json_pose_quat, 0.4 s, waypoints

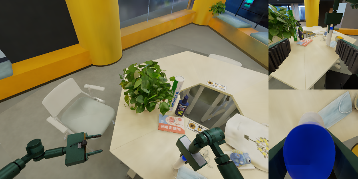R 279 -289 189, 3 -6 -100, -89 -45 0, 36. L 334 199 273, 26 -96 -10, -97 -26 0, 80. Base. Camera 61 0 1003, 69 0 -73, 0 -100 0
{"right": {"position": [0.279, -0.289, 0.189], "rotation": [0.016, 0.852, -0.523, 0.029], "gripper": 0.036}, "left": {"position": [0.334, 0.199, 0.273], "rotation": [0.408, 0.588, -0.451, 0.533], "gripper": 0.080}, "base": [0.000, 0.000, 0.000]}

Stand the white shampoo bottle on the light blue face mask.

{"right": {"position": [0.278, -0.289, 0.162], "rotation": [0.017, 0.851, -0.524, 0.030], "gripper": 0.000}, "left": {"gripper": 0.079}}
